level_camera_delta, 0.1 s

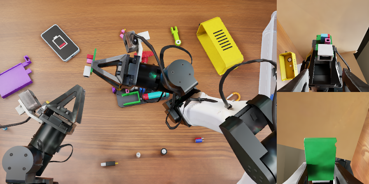R -86 647 271, -98 -18 13, -15 97 19, 29. L -122 655 214, 50 -11 86, 7 -98 -17, 37. Camera 906, 1 95 31, 100 -1 0

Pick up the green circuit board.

R500500500500500500471 L500506501499500500501
